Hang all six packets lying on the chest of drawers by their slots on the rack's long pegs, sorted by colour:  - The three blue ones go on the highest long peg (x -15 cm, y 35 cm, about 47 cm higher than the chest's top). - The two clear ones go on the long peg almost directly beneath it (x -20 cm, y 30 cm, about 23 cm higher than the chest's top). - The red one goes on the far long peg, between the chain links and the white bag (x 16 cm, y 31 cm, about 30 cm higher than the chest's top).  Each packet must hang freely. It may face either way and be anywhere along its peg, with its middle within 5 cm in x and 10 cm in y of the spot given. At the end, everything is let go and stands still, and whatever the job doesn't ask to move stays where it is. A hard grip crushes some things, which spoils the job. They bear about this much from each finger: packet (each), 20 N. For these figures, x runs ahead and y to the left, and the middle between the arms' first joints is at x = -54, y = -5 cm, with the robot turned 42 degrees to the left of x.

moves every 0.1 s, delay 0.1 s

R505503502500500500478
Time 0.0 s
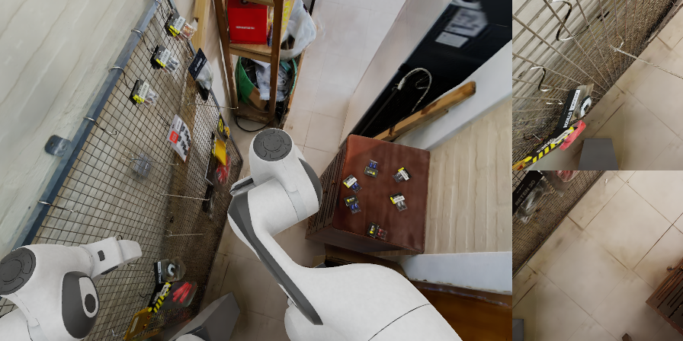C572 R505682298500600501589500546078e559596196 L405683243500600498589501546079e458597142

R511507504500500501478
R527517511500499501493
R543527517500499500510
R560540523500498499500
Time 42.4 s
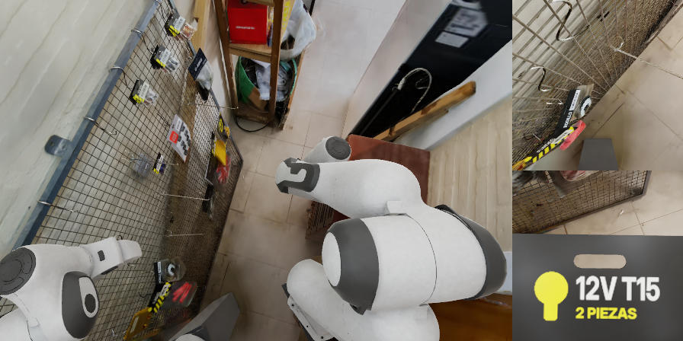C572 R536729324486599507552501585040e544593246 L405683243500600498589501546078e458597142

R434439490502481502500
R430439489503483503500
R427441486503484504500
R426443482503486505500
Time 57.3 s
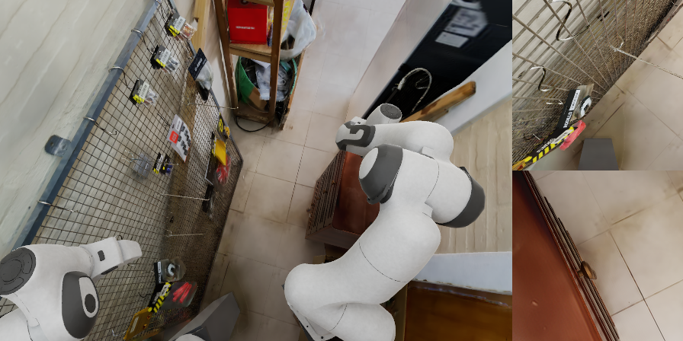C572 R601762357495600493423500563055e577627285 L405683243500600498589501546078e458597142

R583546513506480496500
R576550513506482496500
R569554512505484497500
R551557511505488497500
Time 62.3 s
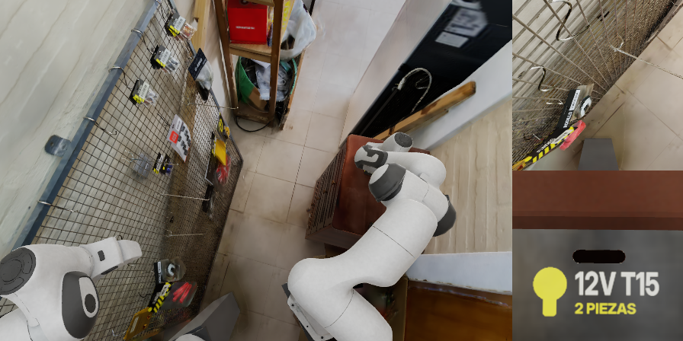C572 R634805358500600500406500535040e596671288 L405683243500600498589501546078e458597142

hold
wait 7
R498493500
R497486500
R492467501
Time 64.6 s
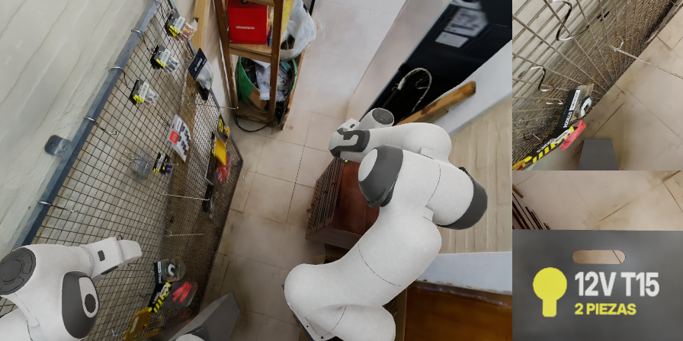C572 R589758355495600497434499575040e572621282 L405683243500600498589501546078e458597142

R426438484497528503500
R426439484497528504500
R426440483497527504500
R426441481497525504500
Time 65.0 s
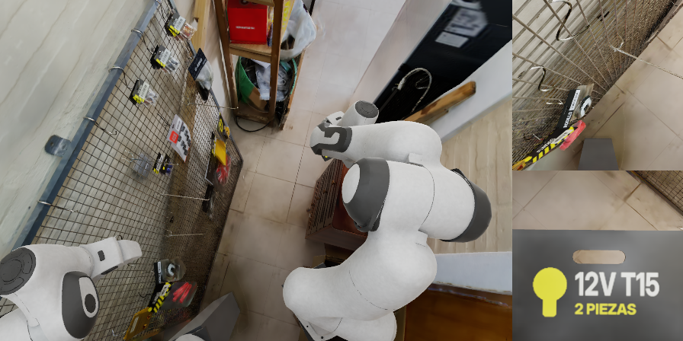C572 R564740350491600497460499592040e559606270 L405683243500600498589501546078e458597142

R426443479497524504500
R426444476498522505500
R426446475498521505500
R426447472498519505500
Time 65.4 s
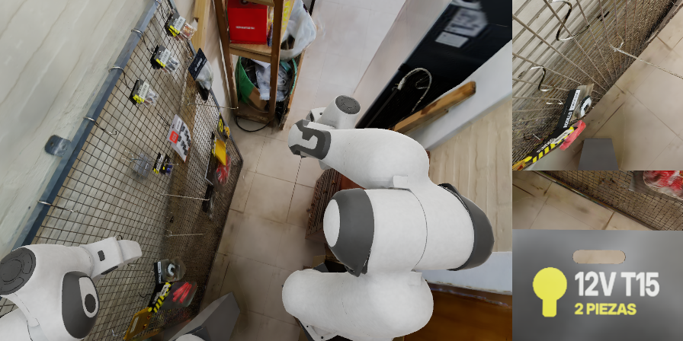C572 R545726345486599498479499598040e550598259 L405683243500600498589501546078e458597142

R426449470498517505500
R426450467499516506500
R425451465499514506500
R426453463499513506500
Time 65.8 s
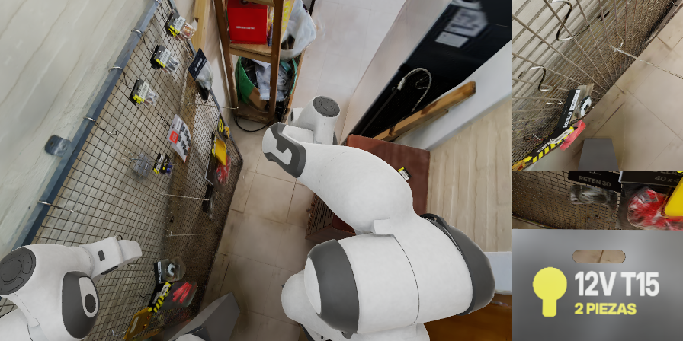C572 R520711335479598500497500600040e541592241 L405683243500600498589501546078e458597142

R426454461500512506500
R426455460500511506500
R426456459500510506500
R425457459500510507500
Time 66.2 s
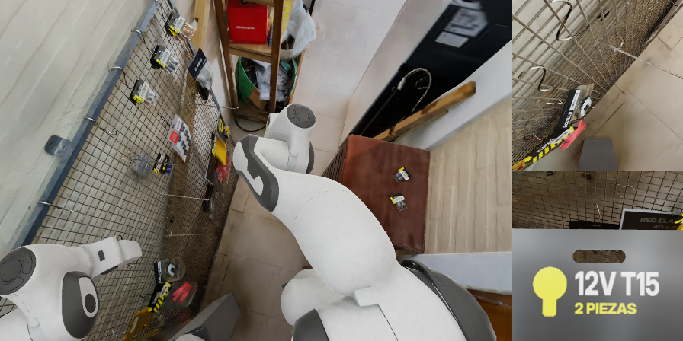C572 R501701325474597502507500600040e536590226 L405683243500600498589501546078e458597142

R424457460500509507500
R423464467500508507500
R422469473500507506500
R425479484499505506500
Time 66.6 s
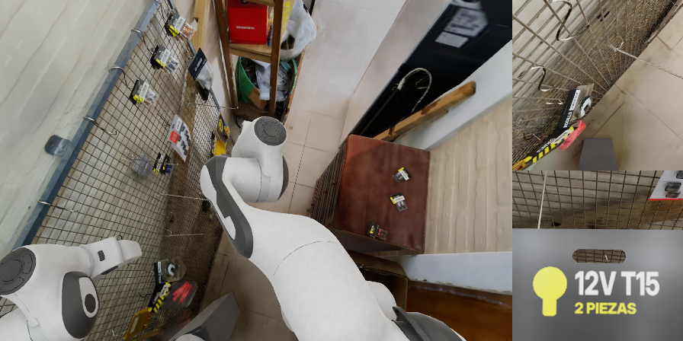C572 R477690313468594506516499599040e535591212 L405683243500600498589501546078e458597142

R426486495500504506500
R439492504499502506500
R449496508498502505500
R464498509497501504500
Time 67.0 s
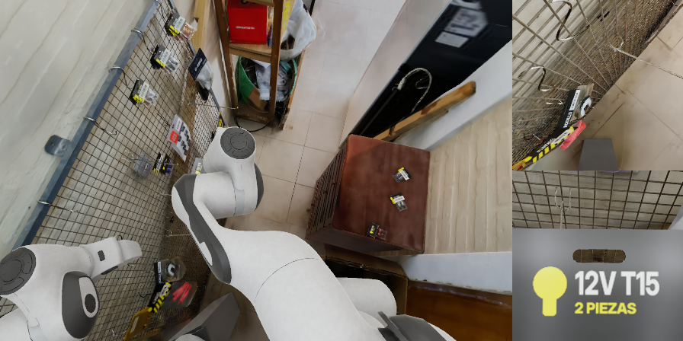C572 R463687309466593509518497598040e534591211 L405683243500600498589501546078e458597142

R474498509497501503500
R480497507498500503500
R483496506
R484495505
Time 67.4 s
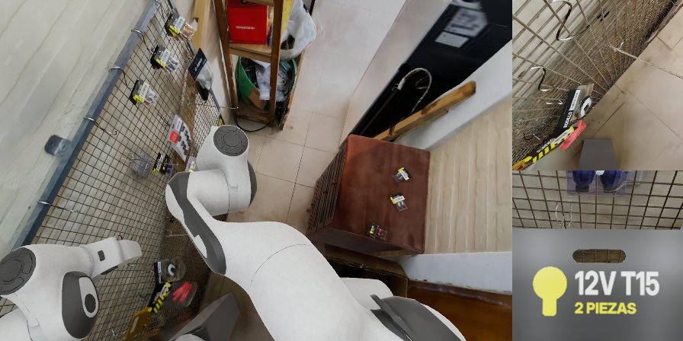C572 R459688311464593508519499598040e533591216 L405683243500600498589501546078e458597142

R484495504
R486496503
R490498502
R495500502
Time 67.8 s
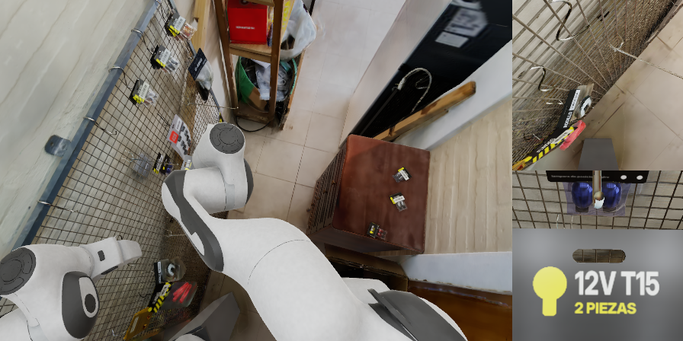C572 R456686311462592508519500598040e533591217 L405683243500600498589501546078e458597142

hold
hold
R502500500
R503500500
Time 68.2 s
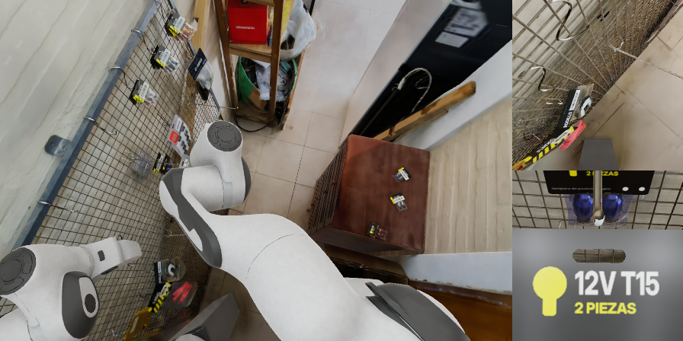C572 R455686312462592506519501598040e533591219 L405683243500600498589501546078e458597142

R503499500
R503499500
R502499500
R502499499
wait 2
R499500499501500502500
R497500500501500504500
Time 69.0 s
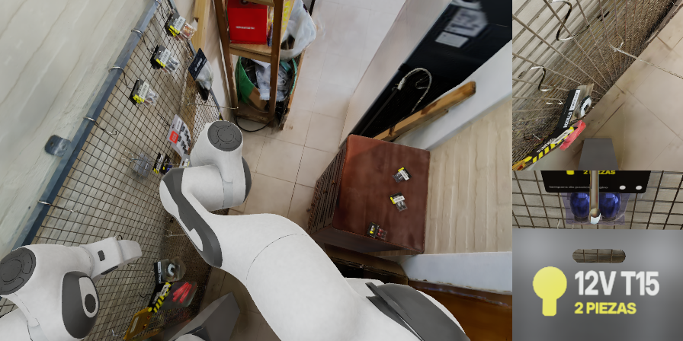C572 R455686312462592507519500598040e532591219 L405683243500600498589501546078e458597142

R495501500501500504500
R493502499501500503500
R491503499
R489505499
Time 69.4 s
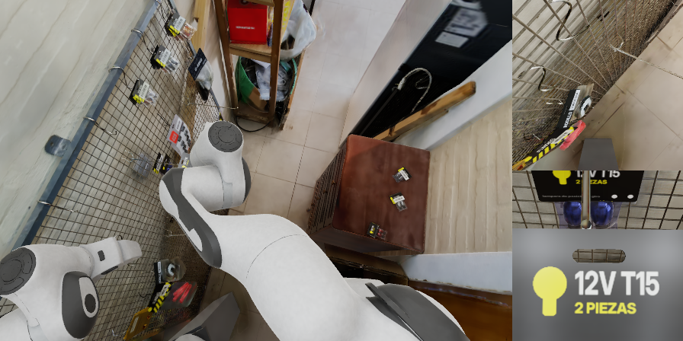C572 R454686313461592509520499598040e532591219 L405683243500600498589501546078e458597142

R489507499
R489508500
R491507501498500502500
R492506501498500502500
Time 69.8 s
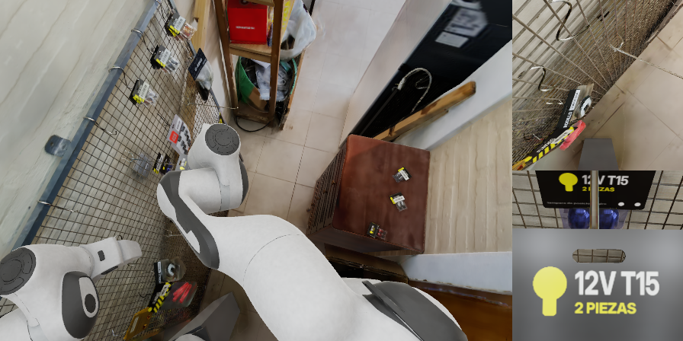C572 R452687312461591509519498598040e532591220 L405683243500600498589501546078e458597142

R493504501
R493503501
R493502501
R494502501
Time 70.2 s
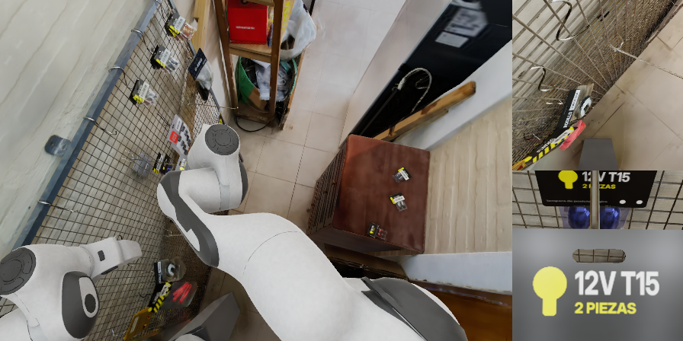C572 R452687312461591509519499598040e532591221 L405683243500600498589501546078e458597142

R494502501
R495502500
R497501500
hold
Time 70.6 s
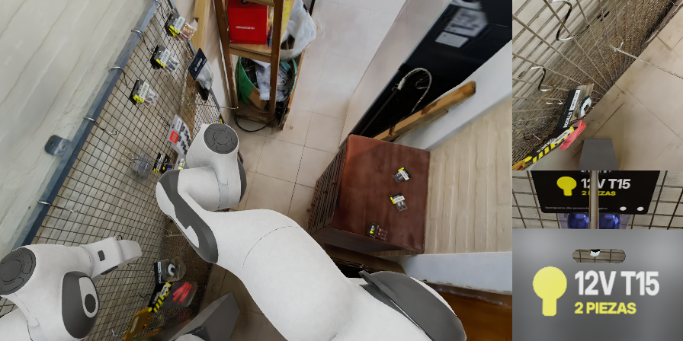C572 R451688313460591508519500598040e532591222 L405683243500600498589501546078e458597142

hold
R501498500
R502499500
hold
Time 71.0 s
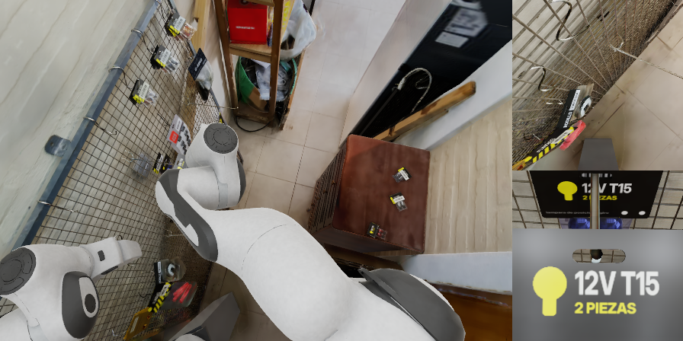C572 R450688313459591508519500598040e532591223 L405683243500600498589501546078e458597142

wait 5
R500500499
R499501499
R498502499
R498502500
R497503501
R497503501
R496504501
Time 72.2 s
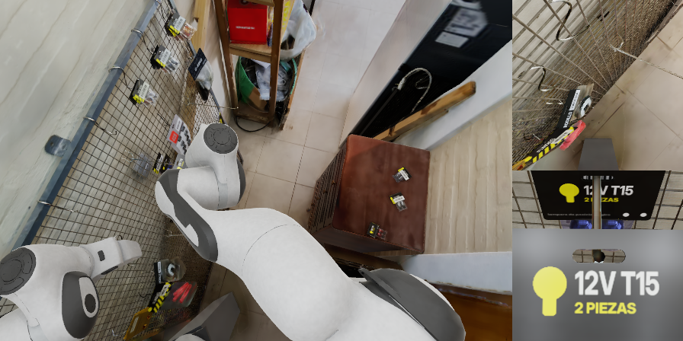C572 R450688312459591508519500598040e532591223 L405683243500600498589501546078e458597142

R496505501
R496506502
R496507502
R496508501
R496509501
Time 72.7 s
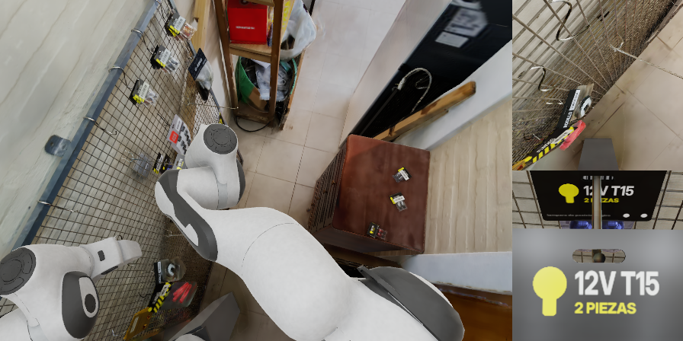C572 R450688312459591508519500598040e532591223 L405683243500600498589501546078e458597142

R496509501500499501500
R496510501501499503500
R495511501502499506500
R496512501502499509500
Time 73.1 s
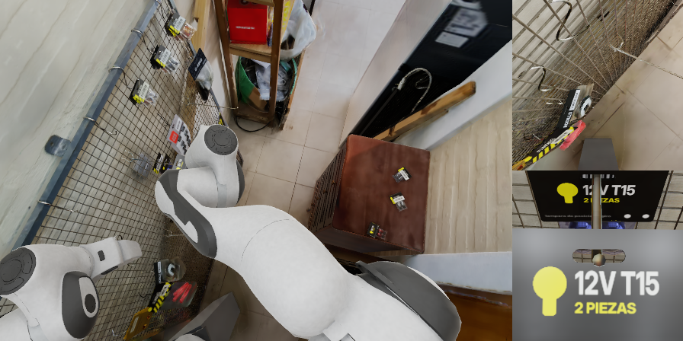C572 R449690313457590508520501598040e532591225 L405683243500600498589501546078e458597142

R495513501503499512500
R495514502504499514500
R494514503504499517500
R493514504505499518500
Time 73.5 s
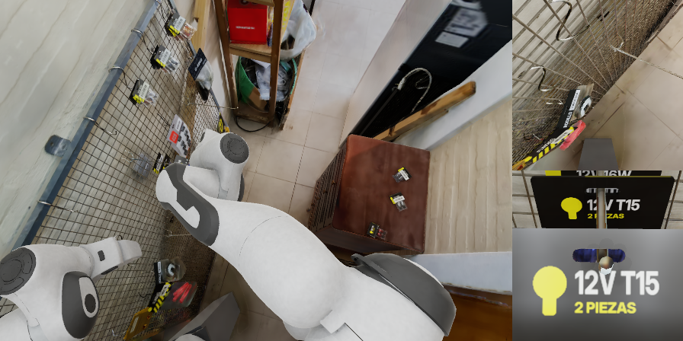C572 R447692312444582510520501598040e531591227 L405683243500600498589501546078e458597142

R492513505505499518500
R490511506506499519500
R487509507506499519500
R486509507505498520500
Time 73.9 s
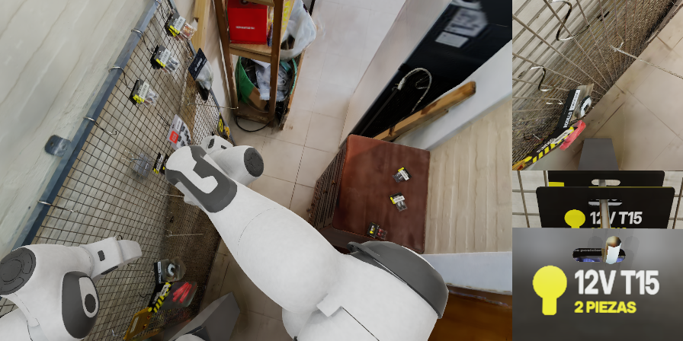C572 R445695312427567515521500598040e531591232 L405683243500600498589501546078e458597142

R489507507503498514500
R492505507502498508500
R494502506501498504500
R495501505501498502500
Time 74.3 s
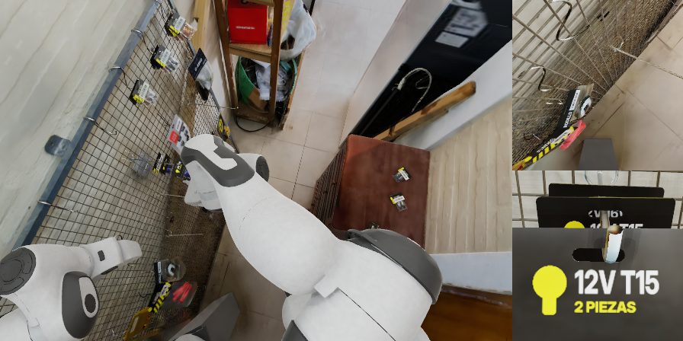C572 R443696313421559516520500598040e530592235 L405683243500600498589501546078e458597142

R496501504
R496501504
R496501504
R497500504
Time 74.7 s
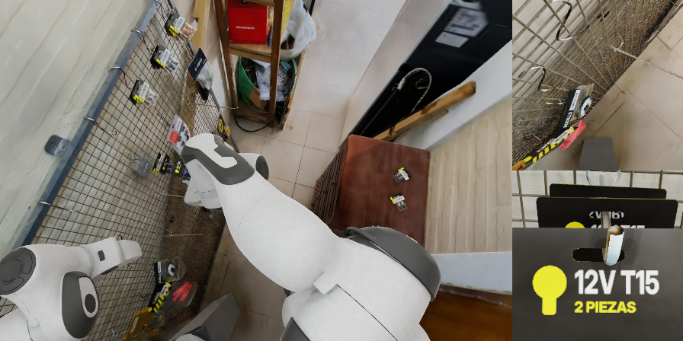C572 R442697313420558516519500598040e530592236 L405683243500600498589501546078e458597142

R499500503
R500500502
hold
hold
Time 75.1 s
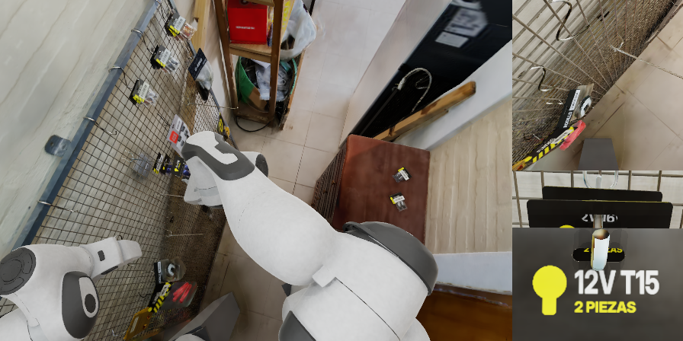C572 R442697314420557515519500598040e530592237 L405683243500600498589501546078e458597142

hold
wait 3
R497501499501500504500
R494502500501500508500
R490504502503500513500
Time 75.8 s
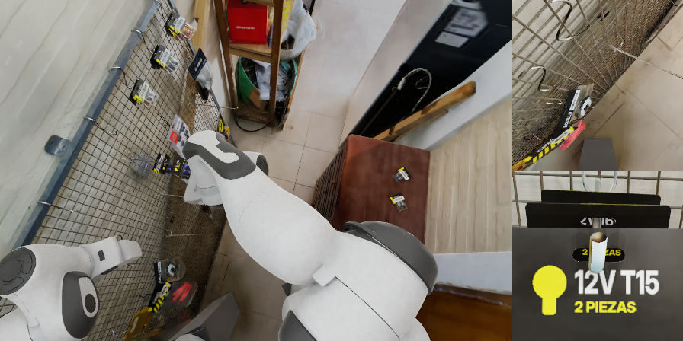C572 R441696314418555516519500598040e530592238 L405683243500600498589501546078e458597142

R489506503503500516500
R489506504503500516500
R491505504503499515500
R493505503503500513500
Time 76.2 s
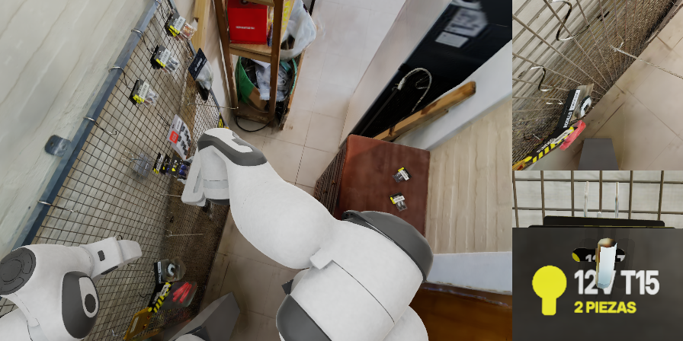C572 R437697315410539518519500598040e529593242 L405683243500600498589501546078e458597142

R494504502503500512500
R497504501502500508500
R500503499501500504500
R501503498
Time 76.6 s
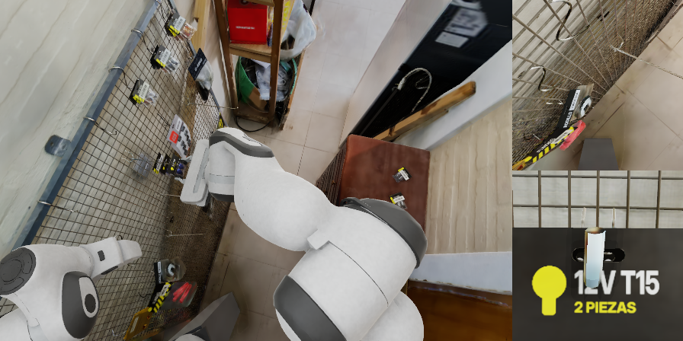C572 R435697316406530519519499598040e529594246 L405683243500600498589501546078e458597142

R502502498
R502503497
R502503497
R502503497
R502503497
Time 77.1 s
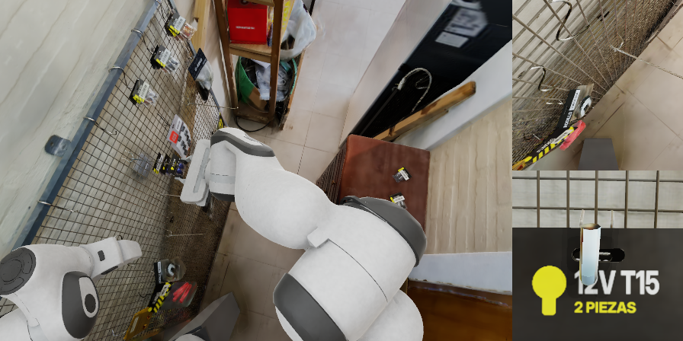C572 R436698316406529519520499598040e529594247 L405683243500600498589501546078e458597142

R501502498
R500501498
hold
R499500498
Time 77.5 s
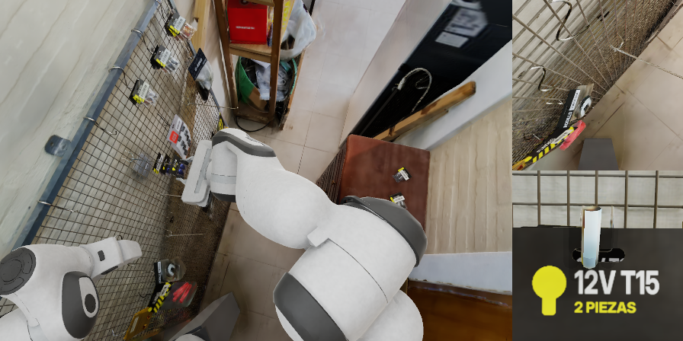C572 R436698316406529519520500598040e529594247 L405683243500600498589501546078e458597142

R499499499
hold
hold
hold
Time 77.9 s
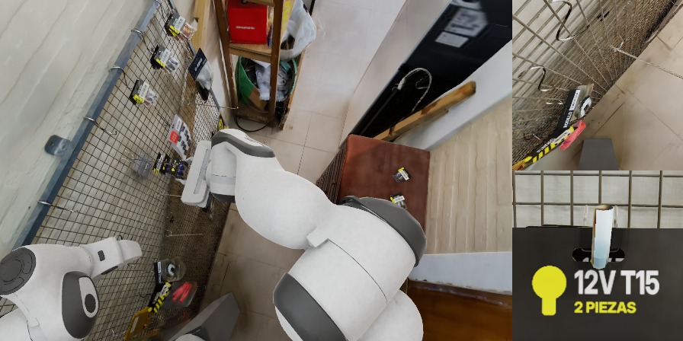C572 R436698315406529519519500598040e529594247 L405683243500600498589501546078e458597142

R500499500500500500516
R500499500500500500516
R500499500500500500510
hold
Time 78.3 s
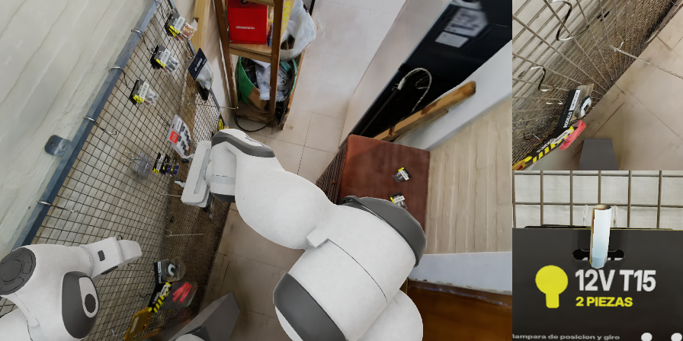C572 R436698315406529519519500598056e529594247 L405683243500600498589501546078e458597142

hold
hold
hold
hold
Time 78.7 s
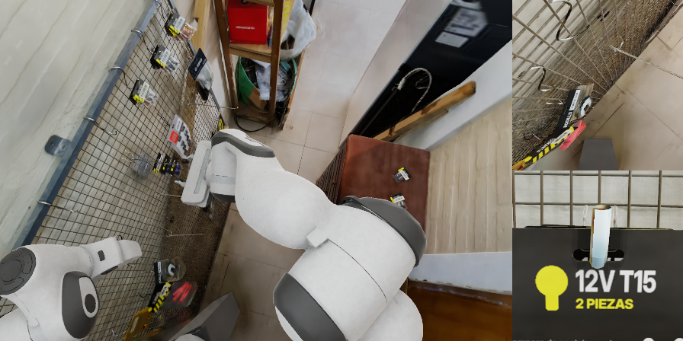C572 R436698315406529519519500598055e529594246 L405683243500600498589501546078e458597142

R507498499
R514497497
R532494493
R547491488
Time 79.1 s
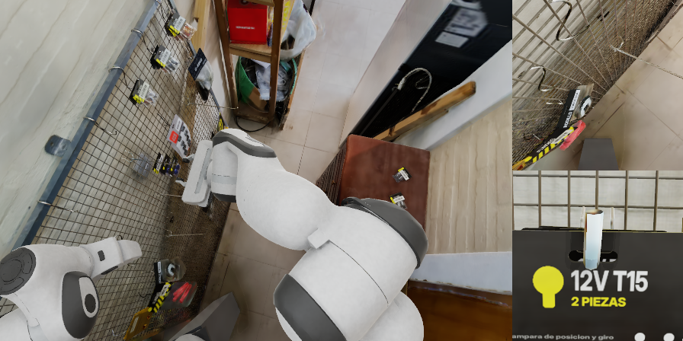C572 R437698315406529519520499598055e530594245 L405683243500600498589501546078e458597142

R548491487
R543490488
R529492490
R516495492
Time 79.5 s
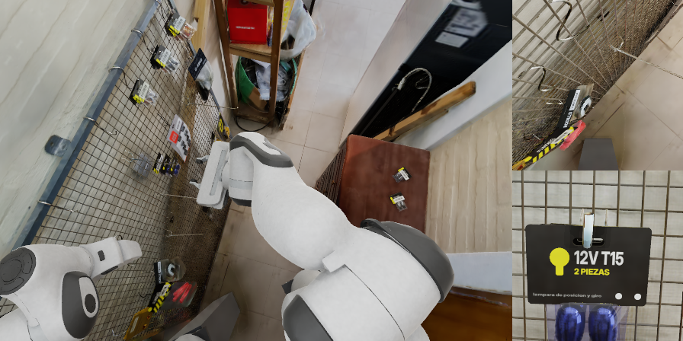C572 R449696314406528520520498598055e533592238 L405683243500600498589501546078e458597142

R508498494
R505500496497499500500
R504501497497499500500
R504501498497499500500
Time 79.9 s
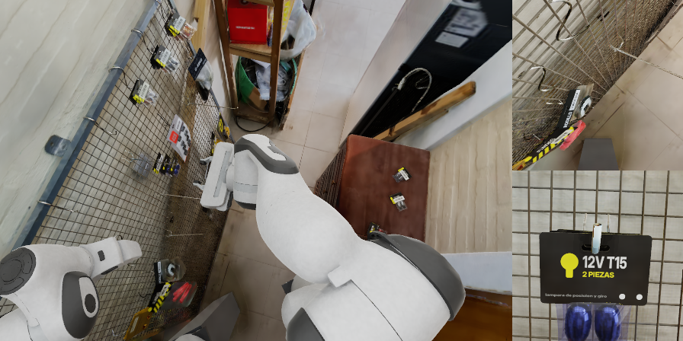C572 R451695312406529520520498598055e534591234 L405683243500600498589501546078e458597142

R504500499
R503500500
hold
hold
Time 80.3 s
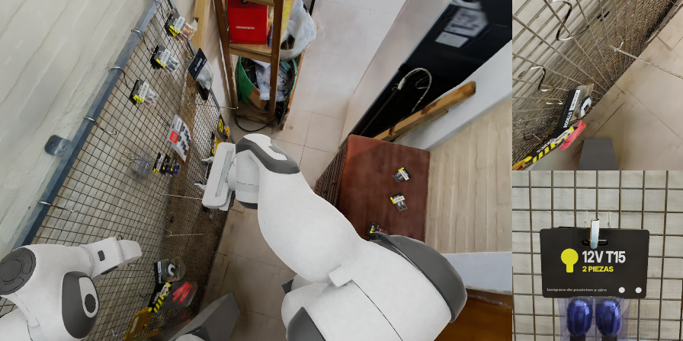C572 R452695312406529519520500598055e534591234 L405683243500600498589501546078e458597142

R499500499
hold
hold
hold
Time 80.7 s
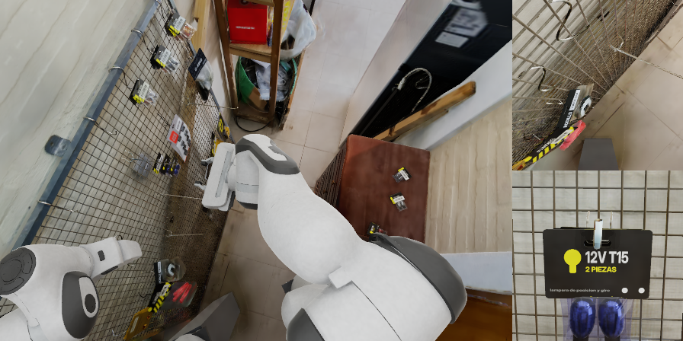C572 R452695312406529518519500598055e534591234 L405683243500600498589501546078e458597142

hold
R500500502e500500501
R502501506498501500500e500501504
R505503513495502500500e500501510
R509505522492504501500e501502517
R513507533489507501500e501504525
R518512544486509501500e502506535
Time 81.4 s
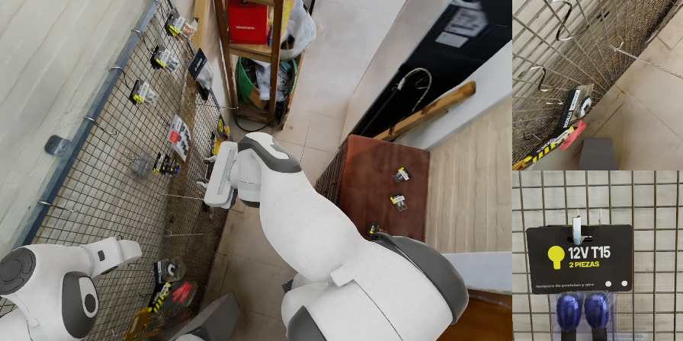C572 R455695315407530520523506597055e534591236 L405683243500600498589501546078e458597142

R523518552482511501500e502509544
R528525559479512501500e502512552
R535532565477514501500e503515558
R544538571475516501500e505519563
